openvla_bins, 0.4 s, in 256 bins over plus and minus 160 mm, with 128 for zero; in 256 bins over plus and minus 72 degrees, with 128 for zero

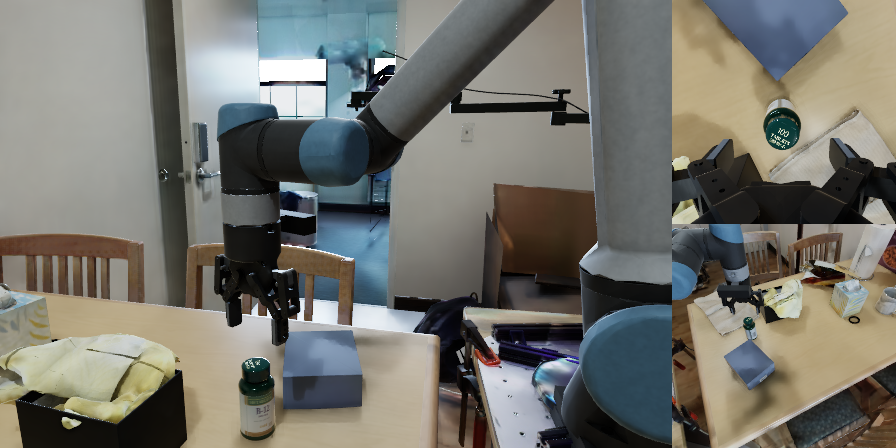R -111 147 637, 0 98 21, 78 13 -61, 85. Camera 443, 1 -97 -22

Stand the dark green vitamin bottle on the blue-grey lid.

128 129 128 128 128 128 250
